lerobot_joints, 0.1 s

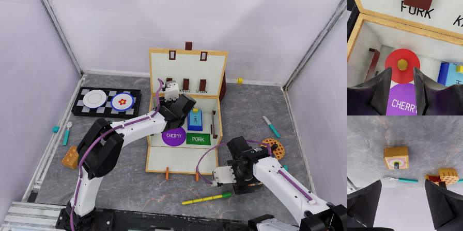R joints 21 73 43 -59 13 -80, 195 -304 82, 10 -21 -97, 98 20 5, 74. L joints -42 121 92 -18 -48 -40, 462 43 118, 83 26 -50, 31 -95 1, 35. Camera -83 -12 884, 55 3 -83, 8 -100 2
{"right_j1.pos": 21.4, "right_j2.pos": 73.4, "right_j3.pos": 43.0, "right_j4.pos": -59.2, "right_j5.pos": 13.3, "right_j6.pos": -79.5, "right_grip.pos": 85, "left_j1.pos": -41.8, "left_j2.pos": 121.4, "left_j3.pos": 92.1, "left_j4.pos": -18.4, "left_j5.pos": -48.4, "left_j6.pos": -40.0, "left_grip.pos": 40}

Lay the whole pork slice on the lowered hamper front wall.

{"right_j1.pos": 21.3, "right_j2.pos": 74.3, "right_j3.pos": 39.9, "right_j4.pos": -58.2, "right_j5.pos": 14.7, "right_j6.pos": -81.7, "right_grip.pos": 86, "left_j1.pos": -41.8, "left_j2.pos": 121.4, "left_j3.pos": 92.1, "left_j4.pos": -18.4, "left_j5.pos": -48.4, "left_j6.pos": -40.0, "left_grip.pos": 41}
